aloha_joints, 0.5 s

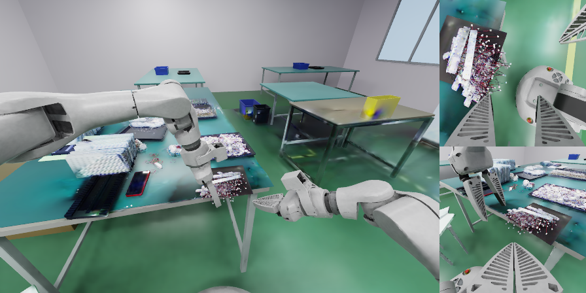R joints -84 -36 7 -136 15 -55 45, 334 -106 106, 51 64 -58, 78 -63 0, 0. L joints -15 39 86 -101 -67 75 -20, 379 51 101, 10 -24 -97, -92 -39 0, 88. Base. Camera -115 26 598, 87 0 -50, 0 -100 0
[-0.260, 0.681, 1.504, -1.767, -1.162, 1.316, -0.353, 0.74, -1.473, -0.636, 0.114, -2.381, 0.256, -0.963, 0.793, 0.00, 0.000, 0.000, 0.000]

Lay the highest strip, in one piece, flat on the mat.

[-0.260, 0.681, 1.504, -1.767, -1.162, 1.316, -0.353, 0.75, -1.473, -0.636, 0.114, -2.381, 0.256, -0.963, 0.793, 0.00, 0.025, 0.002, -0.011]
